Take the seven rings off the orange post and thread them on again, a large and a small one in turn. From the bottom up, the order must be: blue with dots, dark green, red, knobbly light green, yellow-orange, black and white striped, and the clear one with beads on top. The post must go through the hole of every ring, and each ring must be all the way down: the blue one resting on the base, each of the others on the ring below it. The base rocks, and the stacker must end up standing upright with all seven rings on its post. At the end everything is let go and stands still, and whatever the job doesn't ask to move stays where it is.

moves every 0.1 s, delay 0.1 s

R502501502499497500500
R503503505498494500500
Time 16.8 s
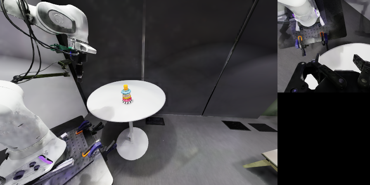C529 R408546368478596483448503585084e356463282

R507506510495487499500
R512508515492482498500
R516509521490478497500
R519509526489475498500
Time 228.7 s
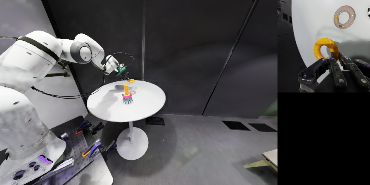C529 R469592490556582511419557484014e409502371

R491448433499515500490
R491446425500519499490
R492457438500515499490
R491457434500516499490
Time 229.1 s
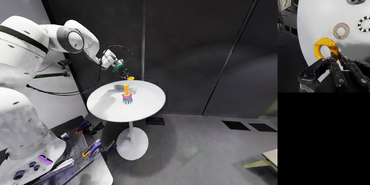C529 R468579477556583502418556496014e406489364

R492466433500512499490
R492471430500510499490
R493475428501508499490
R493481440501506499490
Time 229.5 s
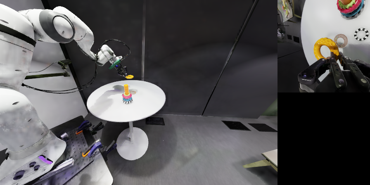C529 R467571465556583496417556504014e403480357

R492486440501504499490
R491491439
R491495435
R492495445
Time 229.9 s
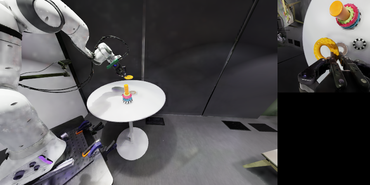C529 R466569452556583493417556506014e401472349

R492496444502501498490
R491496446503500498490
R492497447503500498490
R493497449503500497490
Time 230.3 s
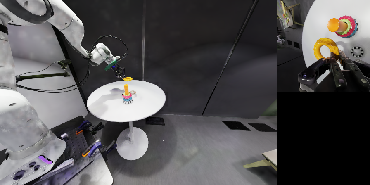C529 R465570442555583492417555507014e398467341

R495495459502500497490
R495494463502500497490
R496494467502500496490
R497495469502500496490
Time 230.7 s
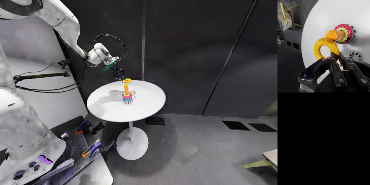C529 R464570434554584492417555507014e396464336

R498495470503499496490
R498495471503499496490
R499494473502499496490
R499494474502500496490
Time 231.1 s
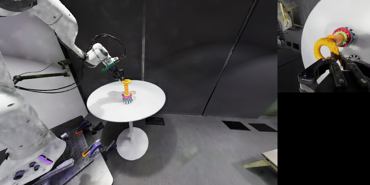C529 R463571430554584492416555507014e395463334

R499494474502499496490
R499494476502499496490
R499494478502499496490
R499494481502499496490
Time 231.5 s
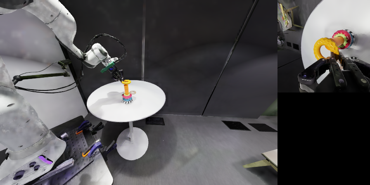C529 R463571428554584492416555507014e395462332

R500494482502499496490
R500494483502500496490
R499495483502500497490
R497498485
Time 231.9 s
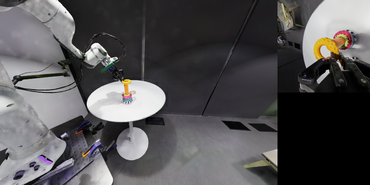C529 R464570427556583494418556508014e394461330

R495501489
R496503493
R498504498
R500503501
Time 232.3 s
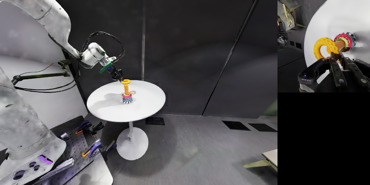C529 R463569423557582495418557508014e392460326

R502502503
R502501503
R502501503
R501501504
R501501504
R501501504
R501501503
R502501503
R501501503
R501501503
hold
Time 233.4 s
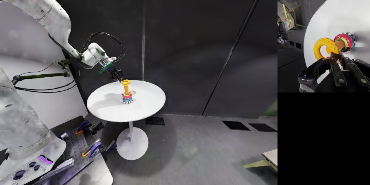C529 R463569423557582495418557508014e392460327

hold
hold
hold
hold
